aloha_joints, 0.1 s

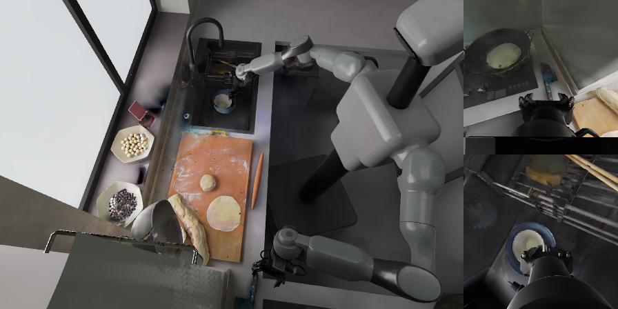R joints -43 28 -12 47 144 -17 35, 408 -686 64, 25 -17 -95, -96 -16 -23, 14. L joints -20 -29 68 -93 -143 -3 -75, 541 431 331, 30 39 -87, 80 -61 0, 89. Camera 660 370 1468, -10 -41 -90, -97 24 0
[-0.343, -0.498, 1.179, -1.618, -2.503, -0.044, -1.307, 0.99, -0.757, 0.492, -0.213, 0.825, 2.516, -0.290, 0.609, 0.15]

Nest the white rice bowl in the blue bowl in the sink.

[-0.343, -0.498, 1.179, -1.618, -2.503, -0.044, -1.307, 1.00, -0.778, 0.463, -0.207, 0.872, 2.540, -0.274, 0.625, 0.16]
